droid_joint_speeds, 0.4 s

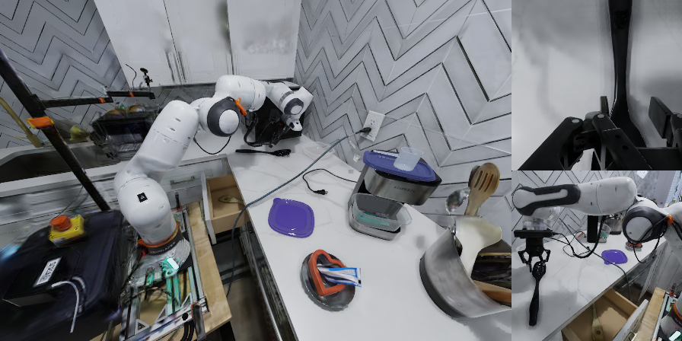R joints 17 42 -3 -61 27 89 46, 632 293 77, -37 33 -87, 58 81 7, 44. Camera 157 -478 515, 35 74 -57, 90 -44 -2

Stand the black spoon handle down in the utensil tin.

[0.07, 0.03, -0.01, -0.09, -0.01, 0.09, 0.02, 0.50]
